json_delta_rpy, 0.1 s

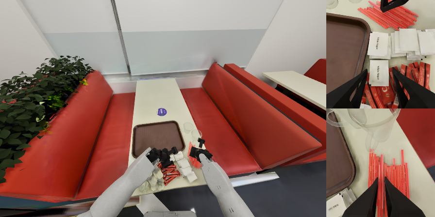R 490 -178 29, 51 -3 -86, -32 -94 -16, 15. L 442 6 27, 19 -54 -82, -95 -32 0, 60. Base. Camera 159 61 807, 72 -1 -70, -1 -100 0

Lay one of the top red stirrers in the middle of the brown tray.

{"right": {"position": {"x": -0.1, "y": 0.3, "z": -1.4}}}
